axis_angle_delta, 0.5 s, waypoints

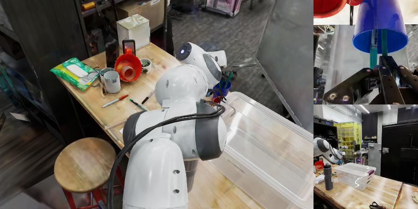R 797 418 125, 73 -10 -67, 11 99 -4, 8. Camera 2 -9 807, 47 52 -71, 74 -68 0

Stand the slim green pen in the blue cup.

position: 0.1 0.1 0.0; rotation: 0.93 -0.07 0.37 0.9; gripper: 0.0
